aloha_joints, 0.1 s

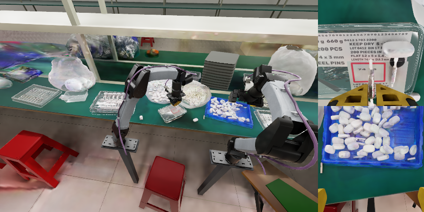R joints -9 59 63 -65 -1 -1, 238 -347 208, 47 -7 -88, -14 -99 0, 92. L joints -46 119 103 -73 0 -84, 279 15 99, 2 -2 -100, 61 -79 2, 3. Camera -344 25 692, 70 11 -70, 15 -99 0
[-0.811, 2.078, 1.804, -1.270, 0.000, -1.465, 0.04, -0.164, 1.035, 1.096, -1.131, -0.010, -0.014, 0.99]

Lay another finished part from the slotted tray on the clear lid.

[-0.811, 2.126, 1.758, -1.214, 0.007, -1.465, 0.00, -0.164, 1.035, 1.096, -1.131, -0.010, -0.014, 0.99]
